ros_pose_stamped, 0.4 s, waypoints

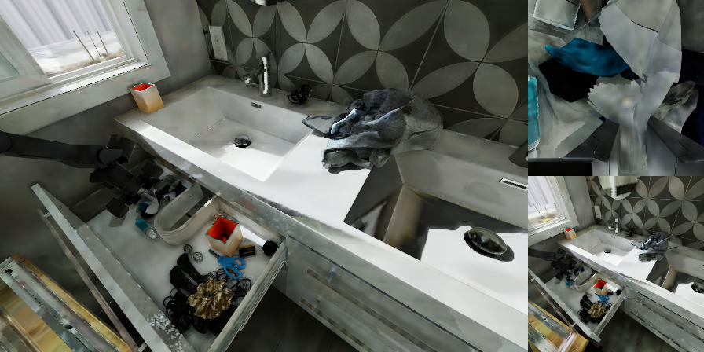R 456 284 -173, 24 7 -97, 97 5 25, 10. Camera 347 -319 361, 54 45 -71, 59 -80 -6
pose: {position: {x: 0.4556, y: 0.2843, z: -0.1727}, orientation: {x: 0.681, y: 0.721, z: 0.111, w: 0.065}}
gripper: {position: 0.0101}

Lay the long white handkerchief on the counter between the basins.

pose: {position: {x: 0.4587, y: 0.2635, z: -0.0401}, orientation: {x: 0.743, y: 0.649, z: 0.154, w: 0.052}}
gripper: {position: 0.0000}
